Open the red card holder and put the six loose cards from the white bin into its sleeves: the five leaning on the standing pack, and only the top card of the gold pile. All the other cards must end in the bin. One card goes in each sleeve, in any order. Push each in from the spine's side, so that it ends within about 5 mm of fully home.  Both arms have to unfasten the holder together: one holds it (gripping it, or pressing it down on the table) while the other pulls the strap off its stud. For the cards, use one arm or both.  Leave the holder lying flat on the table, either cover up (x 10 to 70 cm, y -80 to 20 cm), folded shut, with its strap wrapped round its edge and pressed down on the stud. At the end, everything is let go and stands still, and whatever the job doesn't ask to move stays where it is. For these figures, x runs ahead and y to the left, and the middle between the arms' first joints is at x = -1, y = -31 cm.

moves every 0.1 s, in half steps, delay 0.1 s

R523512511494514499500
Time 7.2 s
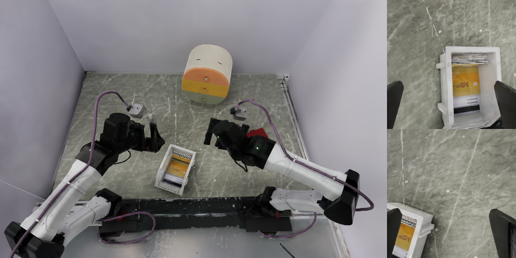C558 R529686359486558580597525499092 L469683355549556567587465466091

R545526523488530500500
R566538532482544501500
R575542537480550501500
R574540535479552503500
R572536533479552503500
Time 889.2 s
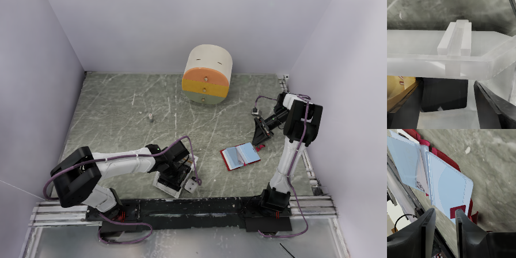C558 R576726371426561471557579522023 L489730328536593493452511413050

L500496500
hold
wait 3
L500506500
L500512500
L503512505
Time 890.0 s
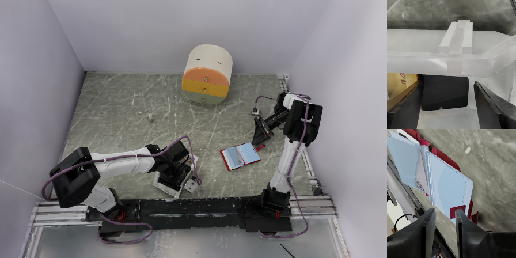C558 R576726371426561471557579522023 L489729328536593493452512413050

L507510509
L510508516
L512508518
L513506522
L517504525
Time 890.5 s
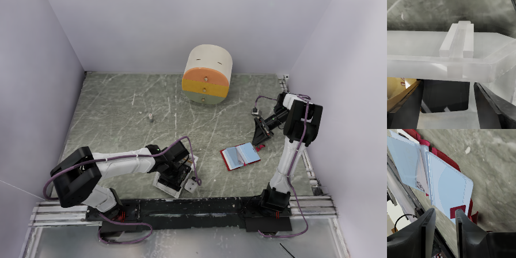C558 R576726371426561471557579522023 L489730329536593493452512413050

L516502527
L516500527
L513500522
L512500516
L511500510
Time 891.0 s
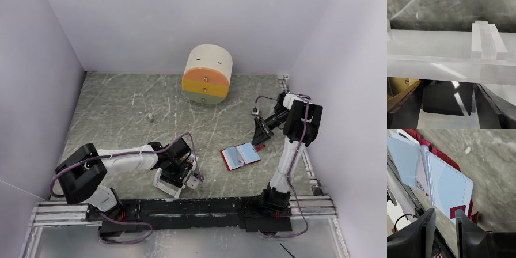C558 R576726371426561471557579522023 L490730332536593494453512413050

L509500509
L509500509
L511500510
L509500507
L506500503
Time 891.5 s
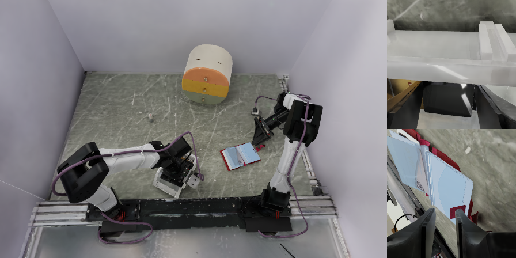C558 R576726371426561471557579522023 L491730333536593494452512413050

hold
hold
hold
hold
hold
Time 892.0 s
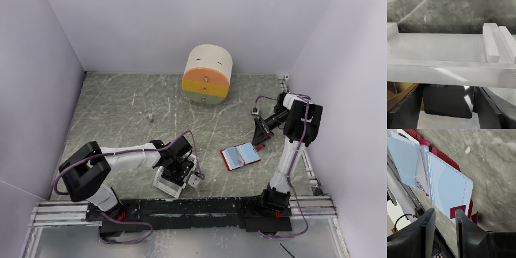C558 R576726371426561471557579522023 L492730333536593493452512413050

hold
L498498498
L497494495
L497480495
L497464493
L497448495501498496500
L497436495
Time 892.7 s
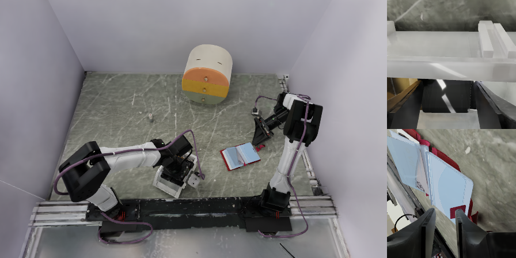C558 R576726371426561471557579522023 L491729333535593492451510413050

L492428497499500490509
L488424500495500489509
L486446498495500491507
L489468494497502495500
L492486487
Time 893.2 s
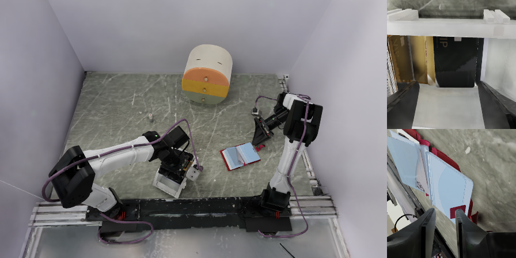C558 R576726371426561471557579522023 L491717334540591491453512412059

L495492489
L499492494
L501492496
L501492496
L500492498
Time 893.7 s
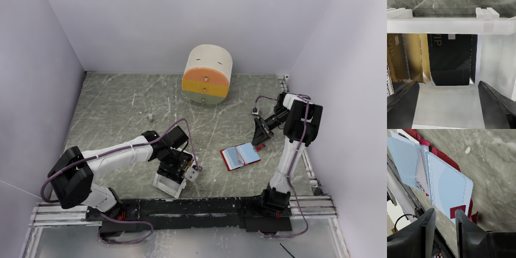C558 R576726371426561471557579522023 L490717333539591490452511413059

L500496498
L499502496
L499504496
L498504498
L498504500
L498504500
L498504498
L498504498
L498504500
L498504500
L503508507502500500490
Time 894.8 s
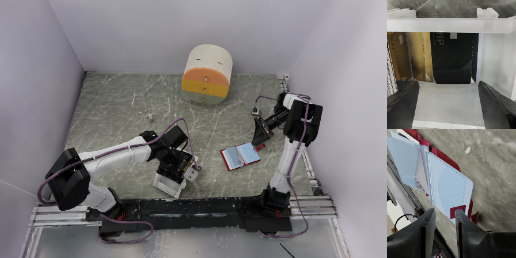C558 R576726371426561471557579522023 L490716333541591491452512413059

L508510513504500501490
L513514520506500499481
L518518529508498499488
L521520533510498499482
L523520538510498499489
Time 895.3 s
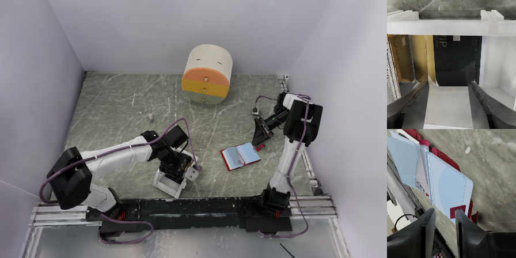C558 R576726371426561471557579522023 L492717334541591491452513413036

L523516540512498500481
L522514544514498498488
L524510546516498498483
L527508548519498497490
L525512548516498498485
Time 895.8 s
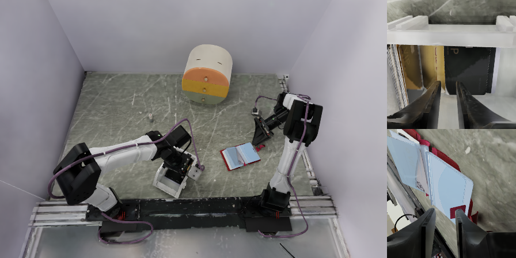C558 R576726371426561471557579522023 L494720337541591494452516414008

L525514548517498496492
L522522542515498496500
L519524539515498496500
L513526534512498498500
L506526527510496501500
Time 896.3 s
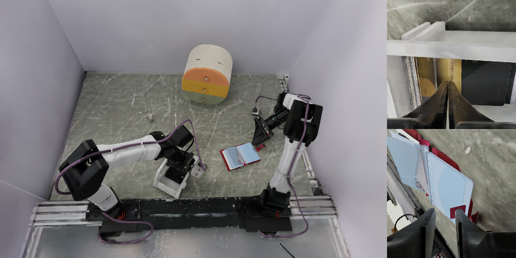C558 R576726371426561471557579522023 L497723341543590497452520415000

L503524525508496501500
L503524523508496501500
L501528522508496501500
L501530522508496501500
L499528522508496501500
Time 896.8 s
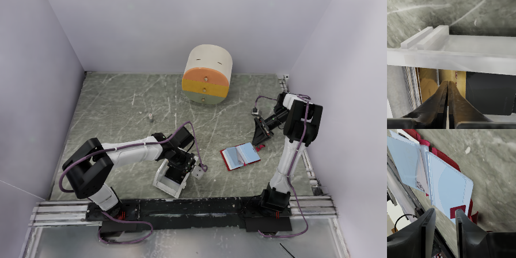C558 R576726371426561471557579522023 L498726342544590498452521415000

L501520520508496501500
L499514520508496501500
L499512520508496501500
L497512518506496503500
L497512518506496503500
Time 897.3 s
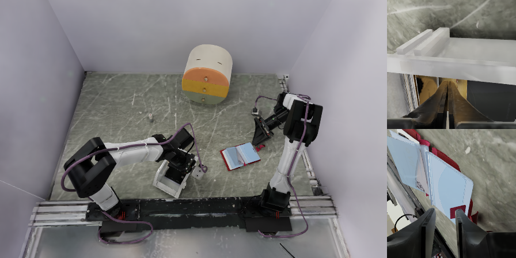C558 R576726371426561471557579522023 L498728342544590499452522415000

L497512518506496503500
L498510516506498503500
L498504512
L497502508
hold
